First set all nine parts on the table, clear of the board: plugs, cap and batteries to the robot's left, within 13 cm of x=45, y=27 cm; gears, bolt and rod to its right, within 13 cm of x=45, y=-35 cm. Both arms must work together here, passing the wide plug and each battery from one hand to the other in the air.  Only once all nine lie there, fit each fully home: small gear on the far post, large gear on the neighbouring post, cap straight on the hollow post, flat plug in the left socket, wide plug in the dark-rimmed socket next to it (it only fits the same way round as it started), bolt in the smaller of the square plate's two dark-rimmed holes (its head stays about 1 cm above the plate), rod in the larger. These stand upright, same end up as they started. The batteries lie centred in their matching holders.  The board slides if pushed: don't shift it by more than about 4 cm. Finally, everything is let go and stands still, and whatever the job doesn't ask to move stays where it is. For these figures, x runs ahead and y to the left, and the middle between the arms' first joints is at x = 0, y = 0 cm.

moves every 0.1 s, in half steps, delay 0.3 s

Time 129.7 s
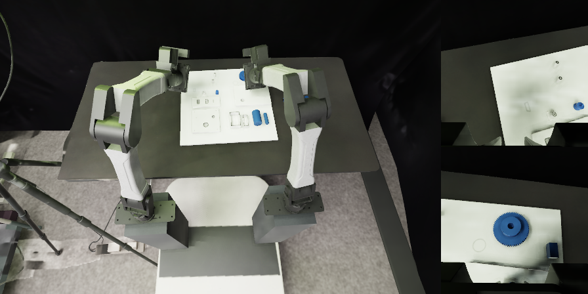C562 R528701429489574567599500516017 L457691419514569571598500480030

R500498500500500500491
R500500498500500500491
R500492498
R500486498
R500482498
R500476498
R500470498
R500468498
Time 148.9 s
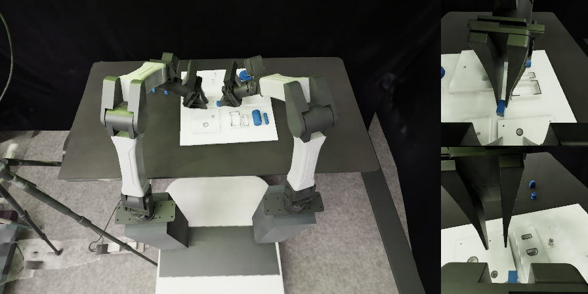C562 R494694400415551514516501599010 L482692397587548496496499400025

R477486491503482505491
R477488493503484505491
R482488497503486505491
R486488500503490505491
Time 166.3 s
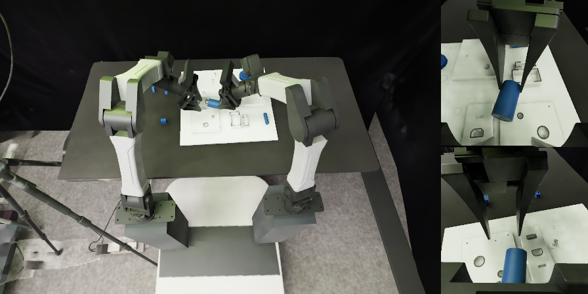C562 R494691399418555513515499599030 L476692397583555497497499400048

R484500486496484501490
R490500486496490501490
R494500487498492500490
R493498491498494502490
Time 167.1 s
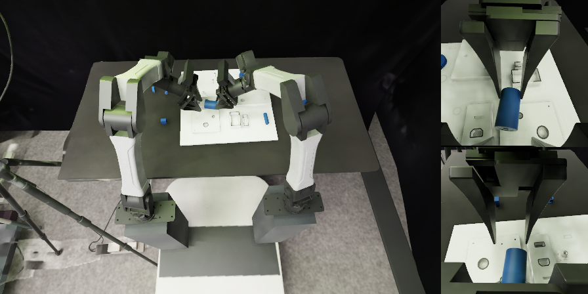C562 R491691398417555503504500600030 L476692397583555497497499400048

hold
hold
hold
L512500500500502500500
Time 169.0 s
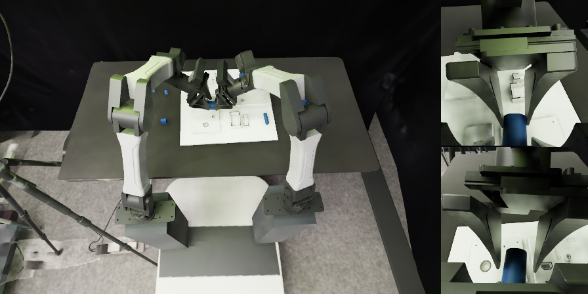C562 R490691397416555502502500600030 L486691398583555490488501401048

L504506499
L504506499
L504506499
L504506499
L502504498
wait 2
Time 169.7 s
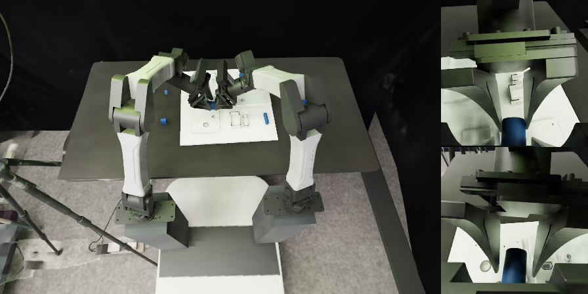C562 R490691397416555502502500600030 L487692397582556490487500401048

hold
hold
L500498502500500498472
L500498502500500498472
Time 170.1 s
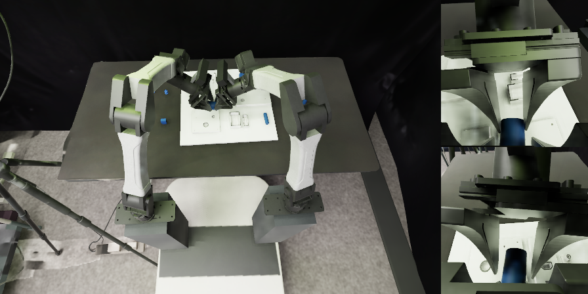C562 R490691397416555502502500600030 L487692397582556490488500401048

L500498502500500498483
L500498500500500498491
L500498500500500498491
L500498500500500498491
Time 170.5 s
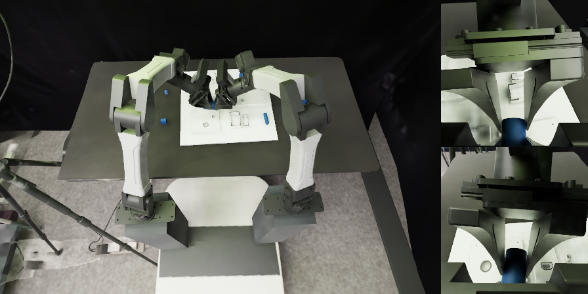C562 R490691397416555502502500600030 L487692398582556490488500401029

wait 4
R502502500500500498518
R500502502500500498518
R502502500500500498515
hold
R530502500 L479502503
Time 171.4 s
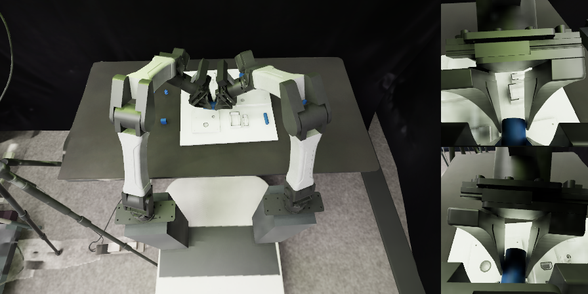C562 R490691397416555502502500600051 L487692398582556490488500401029

R559500498500500500500 L457502506
R572504488498516502481 L432504508500488500490
R576504479496532501481 L413504512498474502490
R566498465497544504492 L408502509500466502490
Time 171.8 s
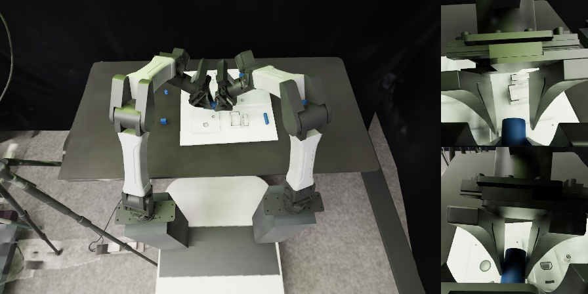C562 R492691398417555502502499600047 L486692398582556490487500401029

R552482479503550505510 L410490507502462500490
R549474497509554505500 L415474518510460501490
R553476508512558504500 L415468526514458502490
R560484507510562503500 L413472528512456504490
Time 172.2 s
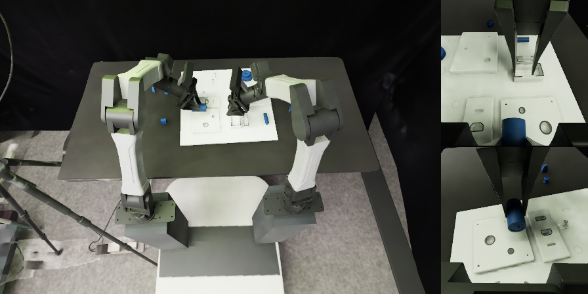C562 R504696391419557513520505598028 L471697397583555499502494400029

R562488503506562503500 L411480526508456503490
R563490501506562503500 L407486525507454505490
R564488501506562503500 L406488523505454507490
R567490498506562503500 L404486522505454507490
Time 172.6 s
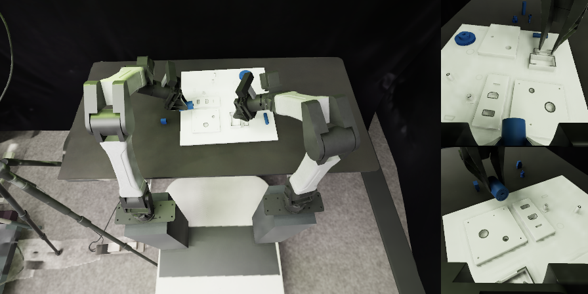C562 R513695389427557539548502588028 L457694400582554520526497403029

R568492494504562503500 L404482524507454507490
R568494492504564503500 L404482522507454507490
R568498490504564503500 L402484520505452507490
R570500488502564502500 L402484520505452507490
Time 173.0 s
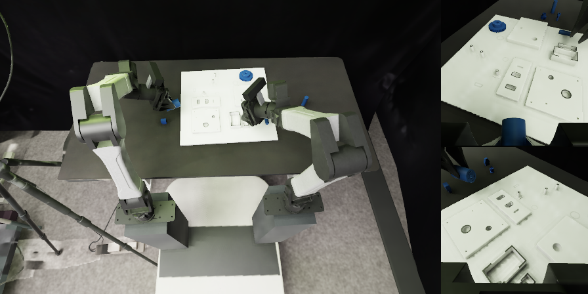C562 R521695387439557556568501573028 L445695402576554536544497410029

R571502486502562502500 L402486520505452507490
R571502484502562502500 L404486519505450507490
R570504480502562502500 L408486519505450507490
R568506477502560502500 L421500517505460507490
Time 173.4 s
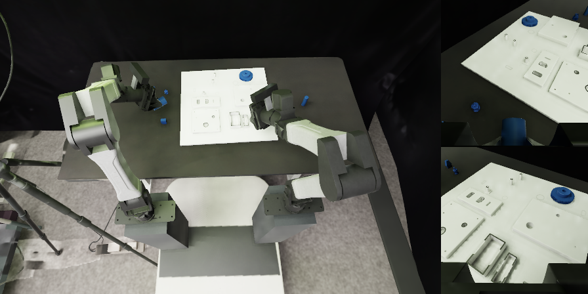C562 R530696384459557571586500550028 L431695404566554552563497422029

R564508479500556502500 L433510517505470507490
R552510479500546502500 L446516512505478507490
R533510483498530502500 L462526509501486506490
R519514482496518501500 L475536503499490504490
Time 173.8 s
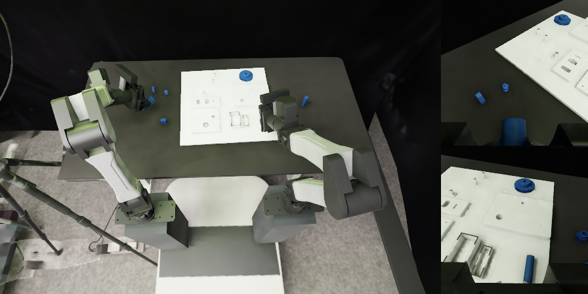C562 R539695382481555581597499524028 L420696405555554564576499436029

R510514483496508501500 L484542500497492504490
R507514483496504501500 L486538496495492503490
R505514482 L484532498497492504490
R503512482 L484528500497494504490
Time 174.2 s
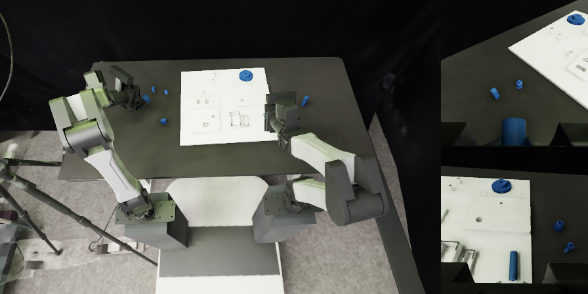C562 R543695382490554584599499512028 L417699407552553567579501438029

R502510486 L482528499497494504490
R501506490 L484530498497494504490
R501504494 L486522498497494504490
R501504496 L488516496497494504490
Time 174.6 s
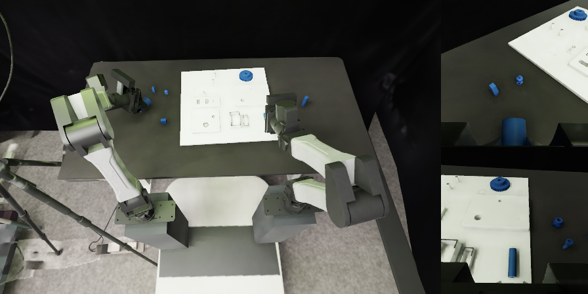C562 R543696381491555583599500511028 L416702407552553567579501438029

L488512496497494504490
L488512496497494504490
L488512496497494504490
L489514494497494504490
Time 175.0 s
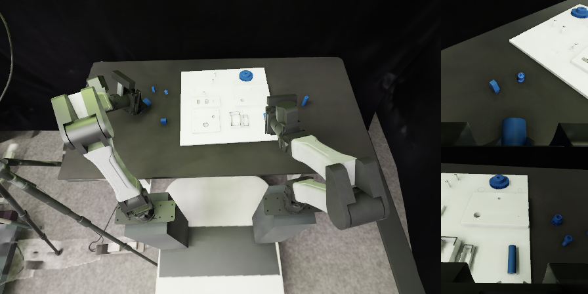C562 R544697380491555583599500511028 L416703407552553567579501439029

L491512495497494504490
L492508497
L494502499
L496500501
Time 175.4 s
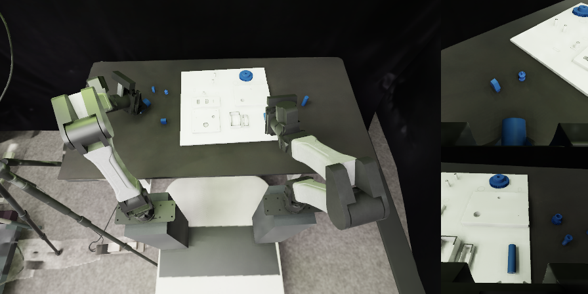C562 R544697380491556583599500511028 L415704407550554567580501440029

hold
hold
hold
hold
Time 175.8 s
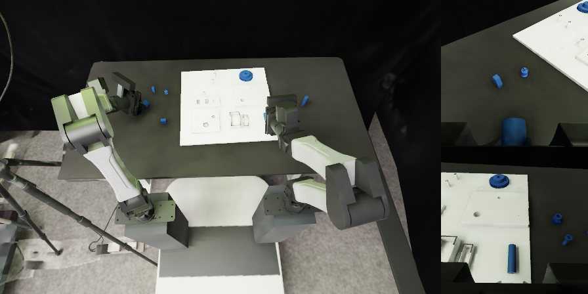C562 R544697380491556583599500511028 L414705407548555568581502441029

R498510516 L502500500498502498518
R495520532 L502500500498502498518
R493528546 L502500500498502498515
R490522555
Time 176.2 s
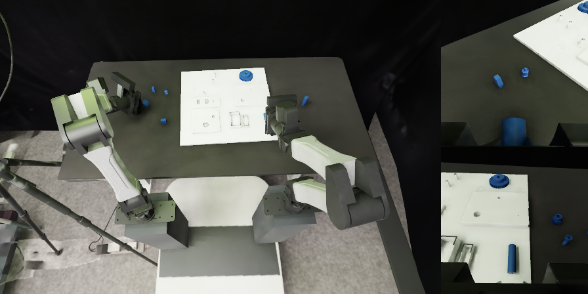C562 R543698380491556582599500511028 L414705407548555568581502441039

R490500557512500502500 L500476498
R490482557518500505500 L497458495502500500500
R493480549516500502500 L497446495
R494480540514500502500 L496446499
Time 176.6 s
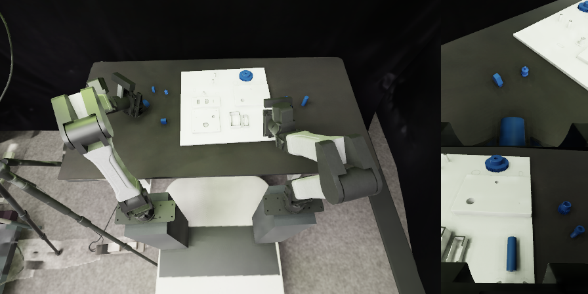C562 R543706382492561579599499511028 L414705406549556567581501441045

R497482534510500501500 L497440504508502503500
R497484532510500501500 L495440505508502503500
R498486530508500501500 L498442502508502503500
R498486530508500501500 L498444502508502503500
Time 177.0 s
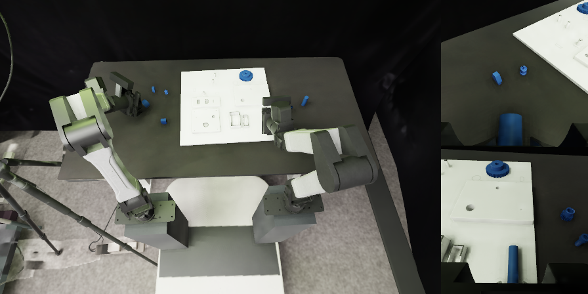C562 R542706385491559580599500511028 L414703405548557567581499442045

R498488528508500501500 L498446502508502503500
R498490526508500501500 L498448502508504503500
R498492526506500501500 L498448502510502503500
R499492524 L498450502510504503500
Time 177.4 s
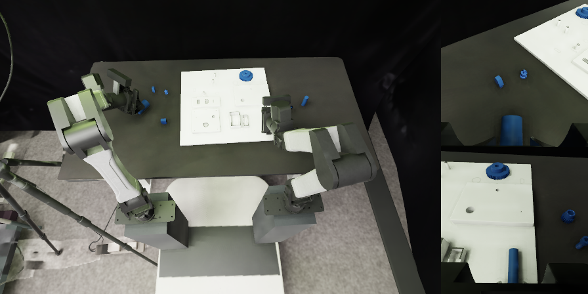C562 R542706386491558581599500511028 L413699404548557567582498442045

R501492522 L499454504510504503500
R501492520 L501460506510504503500
R501492520 L501464506510504503500
R499492520 L501464506510504503500
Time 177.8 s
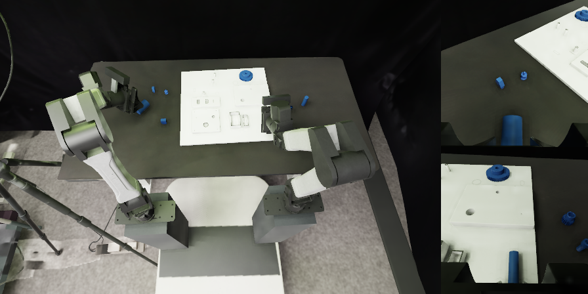C562 R542706387491557582599500511028 L413697404548557567582498442045

R499492520 L501464506510504503500
R500492516 L501464506510504503500
R500500500500500500500 L500500500500500500500
L500500500500500500500
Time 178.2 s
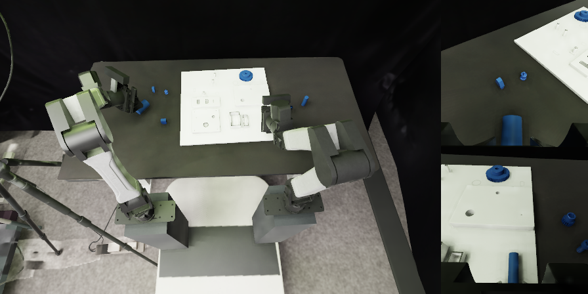C562 R542706388491557582599500511028 L413696404548557567582498442045

L501510496
L501512496
R500500500500500500478 L531512492496512499486
R500498500500500500478 L560512490496524499486
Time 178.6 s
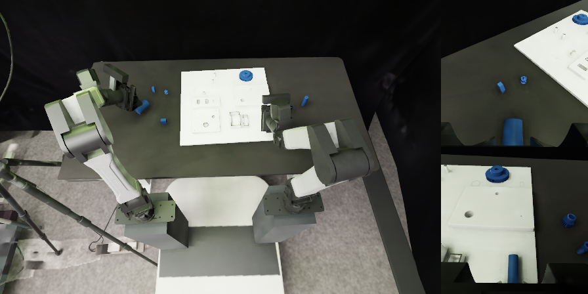C562 R542706388491557582599500511028 L413694404548556568581500442045

R500498500500500500489 L585512486496534499493
R500500500500500500494 L601510486496542499507
R498500500500500500494 L603508485498544500500
R500500500500500500494 L599508486498544500500
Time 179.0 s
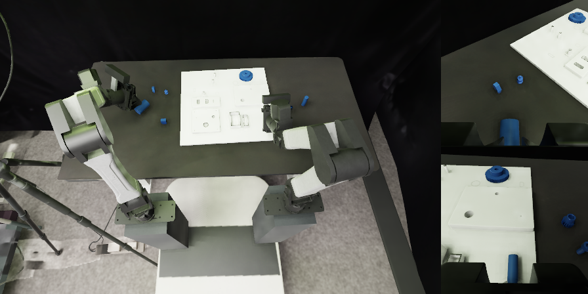C562 R542706388491557582599500511012 L417694404553556564577500436031

R498486498 L597514484496542499500
R499472496 L598518482496542499500
R492446497 L598524480494542499500
R486422502 L596530478492542499500
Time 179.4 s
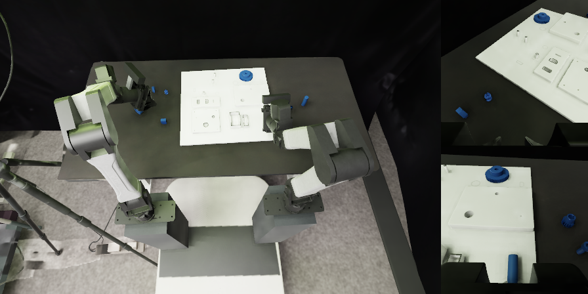C562 R542706388491557581599500511012 L434692403567556550559502419031

R475432506500486500490 L596532478490542499500
R465460501498472500490 L594532477490542499500
R456496494492460497490 L595530475490542499500
R445514488491448495490 L595530475490542501500
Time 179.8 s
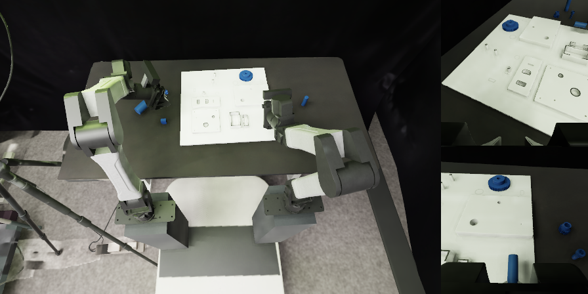C562 R540695390490554583599500512012 L447692401575556536542503409031

R434510498494442497490 L595530473490542501500
R428500506498440498490 L593530473490542501500
R424494509500438498490 L591532471490542501500
R422492509502438498490 L591534471490542503500
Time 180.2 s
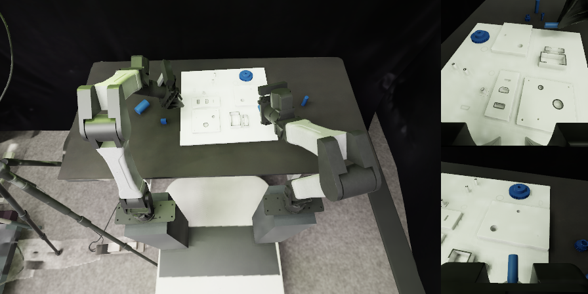C562 R534696390474557578595500532012 L462692400581556519521503402031

R422494507502436498490 L562534475490530503500
R421498501500436500490 L534532477490516501500
R419500498500436500490 L507530479488506500500
R420500496500436500490 L498530486490502501500
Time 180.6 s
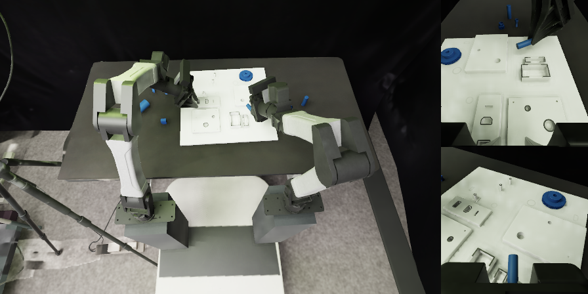C562 R524695393453557568582500557012 L476692399582556502500504400031

R420500496500436498490 L497530490490502503500
R422500495500436498490 L499530492490500501500
R424502493500436498490 L499528494492500501500
R427504489498436500490 L499518496
